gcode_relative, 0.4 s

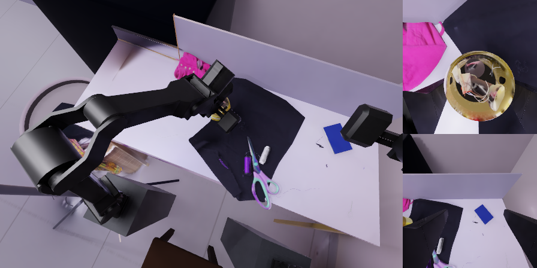R 353 -256 278, 74 -1 -67, -1 -100 0, 86. L 383 75 43, 45 -20 -87, -42 -91 0, 70. Camera 99 20 627, 30 11 -95, 37 -93 0

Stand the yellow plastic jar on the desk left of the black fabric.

T1 G91 G1 X0.0 Y0.0 Z0.0 A0.0 B0.0 C0.0 S86.0
T2 G91 G1 X-0.7 Y0.4 Z23.6 A0.0 B0.0 C0.0 S62.0
